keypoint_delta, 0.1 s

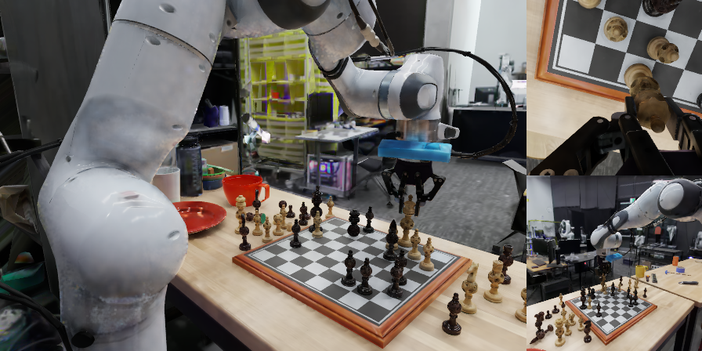R 337 290 786, 0 100 1, -85 0 53, 27. Camera 396, 0 25 97, 100 1 0

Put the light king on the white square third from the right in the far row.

R500501498526501481471501515
